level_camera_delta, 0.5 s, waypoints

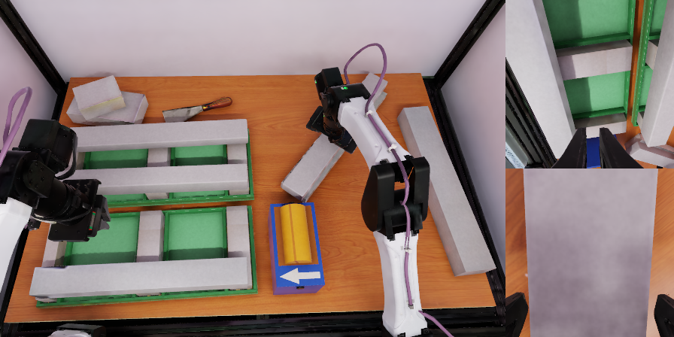R 240 827 536, 22 95 25, 80 -3 -60, 88. L -262 638 222, 19 98 8, 4 -9 100, 8. Camera 870, 2 88 47, 100 -2 0

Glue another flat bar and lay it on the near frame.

R501487503503499501501 L500500500501500499499
